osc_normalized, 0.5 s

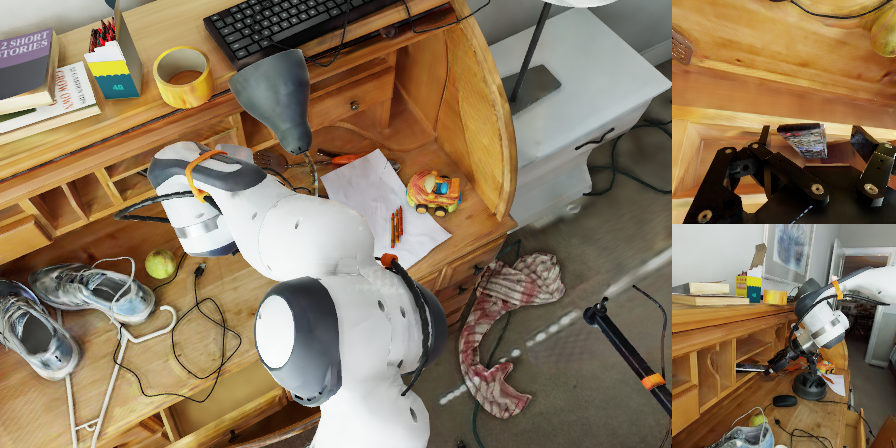R 729 4 309, 65 38 -66, -49 87 1, 89. Camera 32 -61 1311, 46 -16 -87, -33 -94 0

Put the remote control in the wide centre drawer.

[-0.027, 0.021, 0.005, 0.057, -0.100, 0.155, -0.99]
